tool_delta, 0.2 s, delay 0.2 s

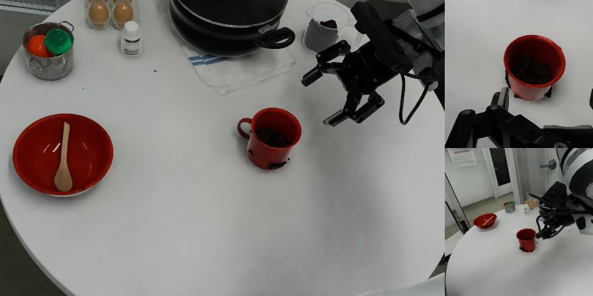R 275 746 633, -69 68 -25, -37 -3 93, 84. Camera 862, 12 81 57, 99 -15 0

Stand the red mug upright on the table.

R509490495503501503500
